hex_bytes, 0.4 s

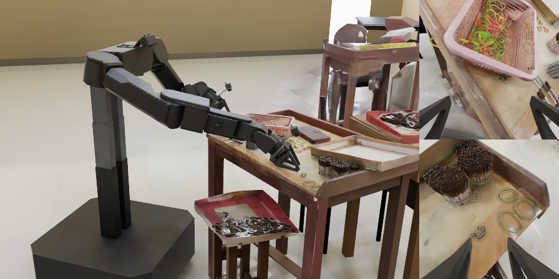R 296 648 1513, 76 63 -16, -20 -1 -98, 44. L 85 630 2046, 72 63 -30, -5 -37 -93, 99. Camera 695, 0 34 94, 100 0 0

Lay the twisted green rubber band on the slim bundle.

80D72B8E87AE84582E8E580080080080080080002E
